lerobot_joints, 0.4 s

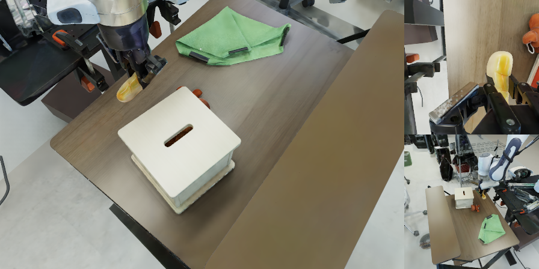R joints 12 29 -19 -132 22 158 58, 497 -88 89, -3 1 -100, 99 12 -3, 25. Camera 820 -266 535, -30 34 -89, 74 67 1
{"j1.pos": 11.5, "j2.pos": 28.9, "j3.pos": -18.9, "j4.pos": -132.3, "j5.pos": 21.8, "j6.pos": 157.6, "j7.pos": 58.1, "grip.pos": 29}

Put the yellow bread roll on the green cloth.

{"j1.pos": 17.5, "j2.pos": 27.3, "j3.pos": -17.4, "j4.pos": -134.2, "j5.pos": 19.3, "j6.pos": 160.1, "j7.pos": 59.4, "grip.pos": 29}
